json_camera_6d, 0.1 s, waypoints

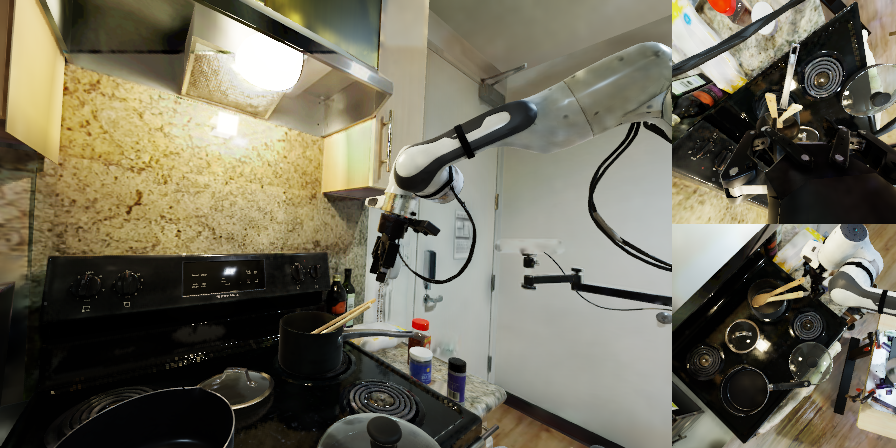R 105 138 700, -29 95 5, 5 6 -100, 80. Camera 373, 5 -100 1
{"arm": {"position": [0.105, 0.138, 0.700], "rotation": [0.955, 0.291, 0.063, 0.047, 0.062, -0.997], "gripper": 0.080}}

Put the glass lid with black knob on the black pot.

{"arm": {"position": [0.105, 0.144, 0.612], "rotation": [0.956, 0.283, 0.073, 0.047, 0.095, -0.994], "gripper": 0.080}}
